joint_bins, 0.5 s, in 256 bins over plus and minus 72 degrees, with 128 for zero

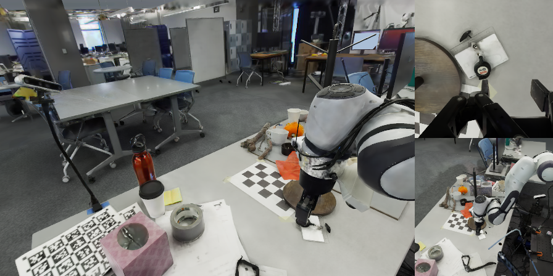R joints -3 32 6 -119 -24 154 16, 599 31 103, 9 -11 -99, -13 98 -12, 55. Camera 445 470 541, 71 -56 -44, -64 -76 -7

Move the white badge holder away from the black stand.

128 128 128 128 128 128 129 163
